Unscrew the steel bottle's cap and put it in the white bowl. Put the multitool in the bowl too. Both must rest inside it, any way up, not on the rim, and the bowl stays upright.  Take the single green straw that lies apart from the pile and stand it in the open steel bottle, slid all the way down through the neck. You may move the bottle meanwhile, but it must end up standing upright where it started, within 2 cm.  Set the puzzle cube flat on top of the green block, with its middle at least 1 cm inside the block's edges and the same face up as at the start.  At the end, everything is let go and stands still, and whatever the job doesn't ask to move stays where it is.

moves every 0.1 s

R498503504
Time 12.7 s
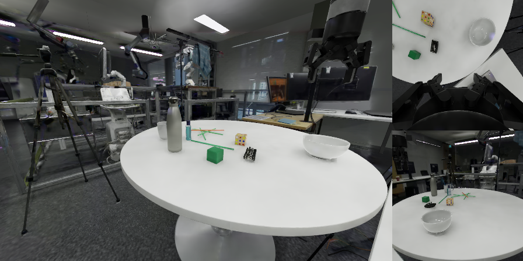C515 R597497360499600498598501482085

R492511515500502500500
R483524531500504500500
R471540548500507500500
R458559561500509499500
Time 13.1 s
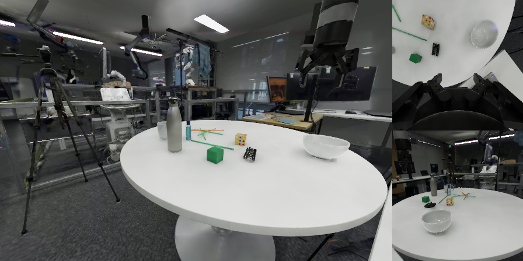C515 R593502367499600499598501479085

R446579569500511499500
R435597569500512499500
R447580552500510499500
R443590545500510499500
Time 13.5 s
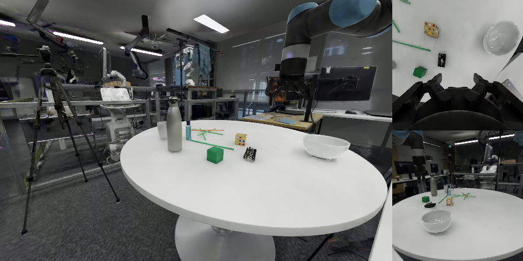C515 R580521383500600499596500471085

R441597536500511500500
R439606529501511500500
R452585519500509500500
R455584511500508500500
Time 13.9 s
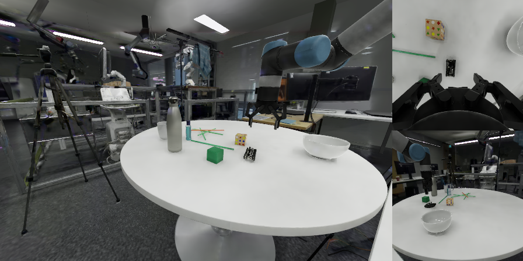C515 R567543392499600500593501462085

R463574504500507499500
R471561501500506499500
R480545498499504499500
R488529497
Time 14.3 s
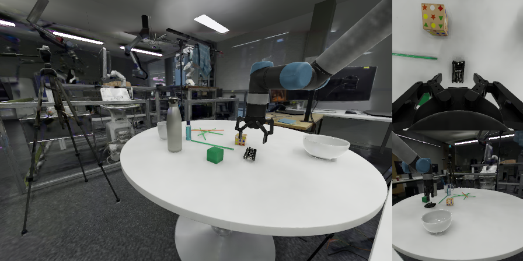C515 R559557393500600501591501458085

R494517496
R498510496
R499506497
R500504497
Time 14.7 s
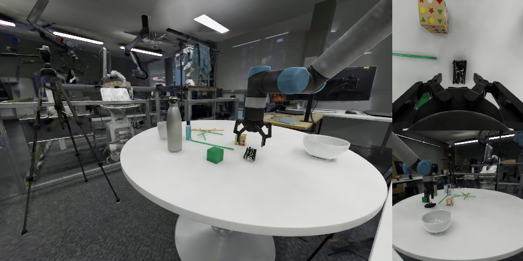C515 R558560393500600500590500457085

R500503498
R500502498
R501501498
hold
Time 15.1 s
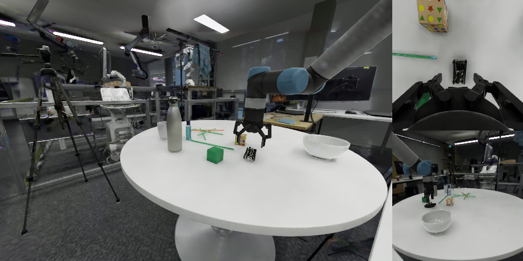C515 R558560393500600500590500457085

hold
hold
hold
hold
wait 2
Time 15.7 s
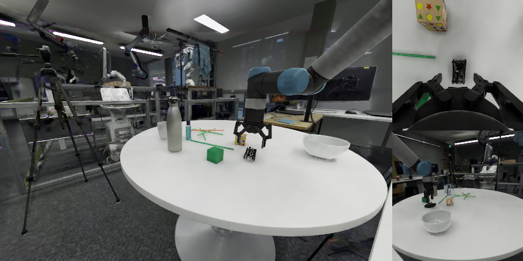C515 R558560392500600499590499457085

R501502500501502500477
R502506500501503500477
R503509499501504500477
R503510499500504500490
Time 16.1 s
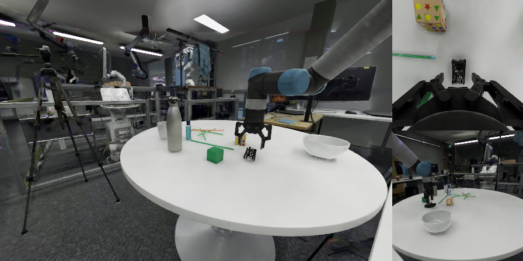C515 R558561392500600500590500456069

R503511499500504500486
R502511499
R502511500
R501511500
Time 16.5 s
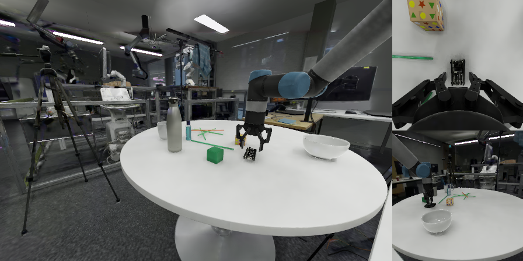C515 R559563392500600500589500454062

R501511500
R501511500
R501510501
R501509501
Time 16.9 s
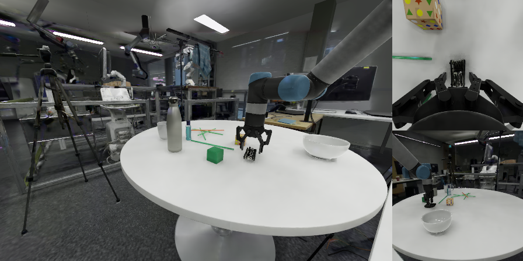C515 R559565392500600500588500453062

R501508501
R501508501
R501507500
R501507500
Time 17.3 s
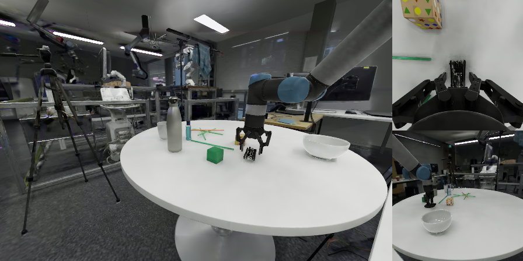C515 R559566392500600500588500453062

R501507500
R501507501
R501507501
R501507501
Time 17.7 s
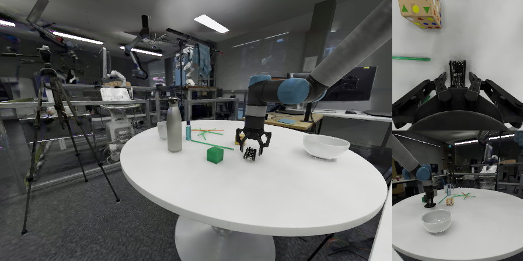C515 R559567392500600500588500453062

R501507501
R501507500
R501507500
R501506500
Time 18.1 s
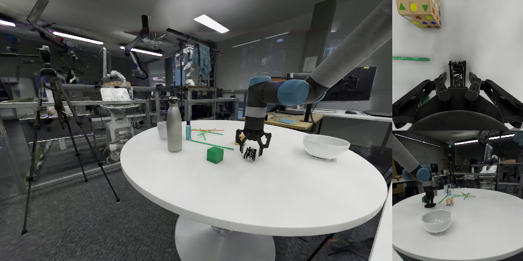C515 R559568392500600500588500453062

R501505500
R501504501
R501503501
R500503501
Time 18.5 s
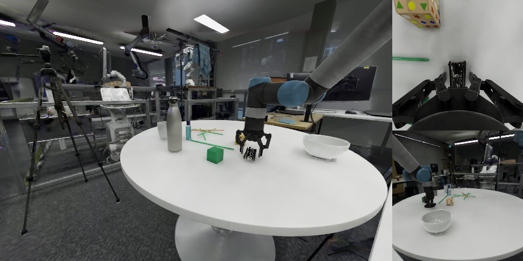C515 R559569392500600500588500453062

hold
hold
hold
hold
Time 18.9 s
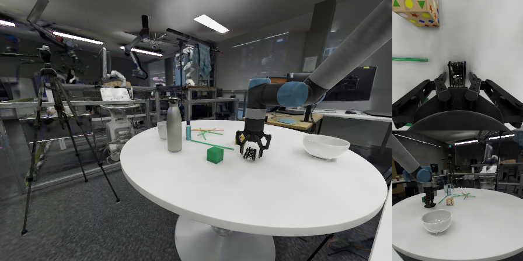C515 R559570392500600500588500453062

hold
R500498501
R500498501
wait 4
R500499500500499500460
R500499500500500500460
R500499500500500500460
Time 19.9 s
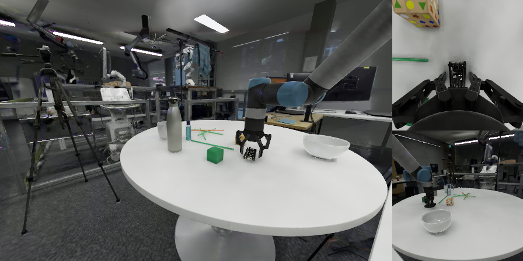C515 R559570392500600500588500453057

hold
R500500500500500500460
R500500500500500500461
R500500500500500500460
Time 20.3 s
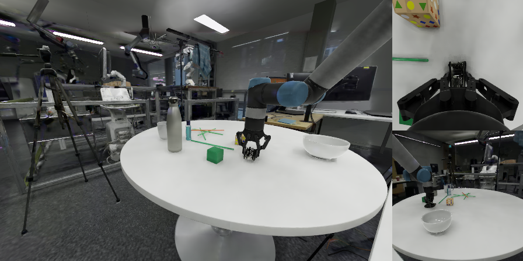C515 R559569392500600500588500453040

R500500500500500500460
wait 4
R500488500
R500475500
R510457501
R521443501
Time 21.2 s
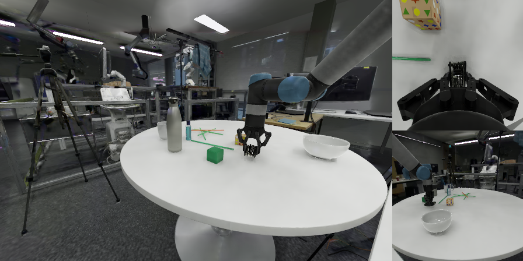C515 R560564392500600500588500453040

R527444501
R530448501
R524463501
R516476501
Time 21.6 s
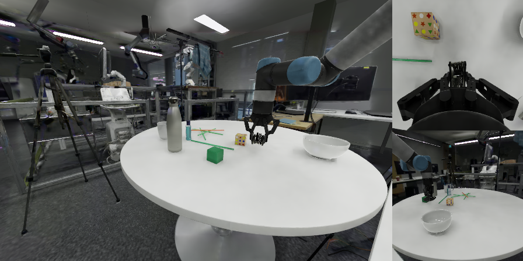C515 R566552392500600500588500453040

R509487500
R505494500
R502497500
hold
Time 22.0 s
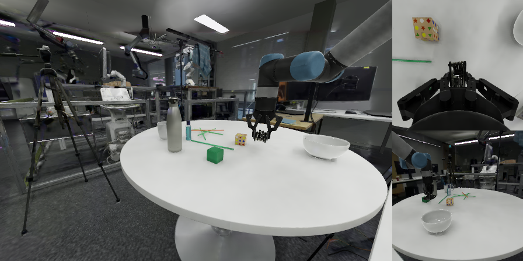C515 R568550392500600500588500453040

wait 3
R508500503500502500490
R531499511500509500490
R565497520500519500490
R602495526500530500490
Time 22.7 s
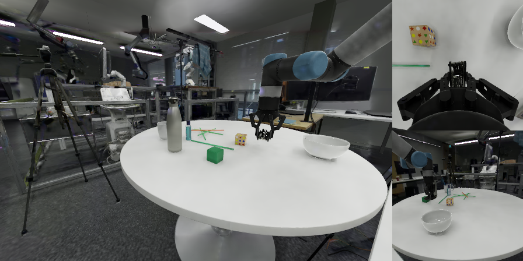C515 R575549395500600500585500447040

R634494525500540500490
R613496518500534500490
R625497509500538500490
R629498498500540500490
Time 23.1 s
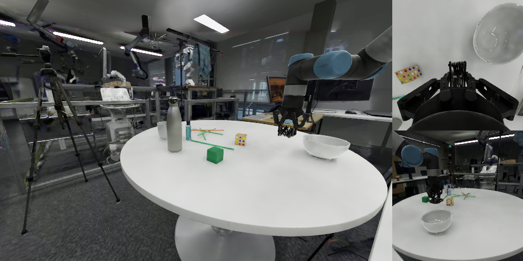C515 R604547401500600500565500424040

R602499495500532500490
R603499488499533500490
R592500483499530500490
R576501482499525500490
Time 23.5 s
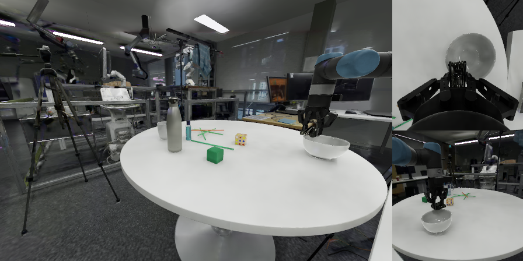C515 R629546399500600500542500409040

R554502485499518500490
R533502489500511500490
R517502493500506500490
R507502495500503500490
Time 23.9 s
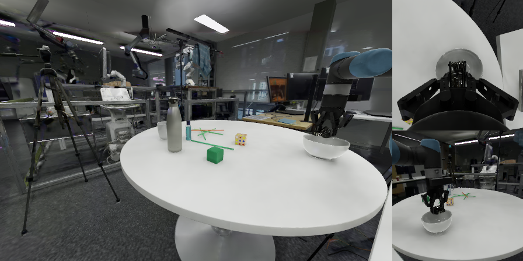C515 R639546397500600500531500405040

R503502497
R501502497
R500502498
R500502499
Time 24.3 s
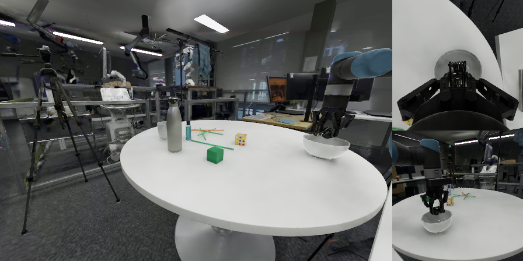C515 R640547396500600500530500405040

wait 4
R499506500
R498512500
R498513499
R498517499
